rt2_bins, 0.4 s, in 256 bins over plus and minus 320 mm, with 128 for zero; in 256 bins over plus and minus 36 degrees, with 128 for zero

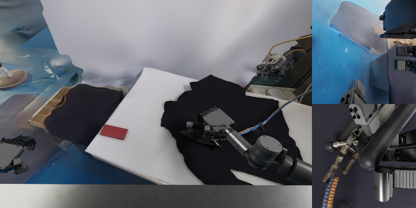R 465 -269 86, 0 0 -100, -99 14 0, 21, tips -60 -77 126, -66 -109 132, -37 -113 120, -6 -90 62. L 310 624 70, -8 12 -99, 91 41 -2, 86, tips -59 65 140, -76 159 130, -55 188 129, -11 105 32. Base. Camera 58 -1 775, 64 0 -76, 0 -100 0

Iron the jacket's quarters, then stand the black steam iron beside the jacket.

0 121 130 128 128 129 133 255 128 128 128 128 128 128 128 128 128 128 128 128 128 128 128 128 128 128 84 128 128 128 128 128 128 128 128 128 128 128 128 128 128 128
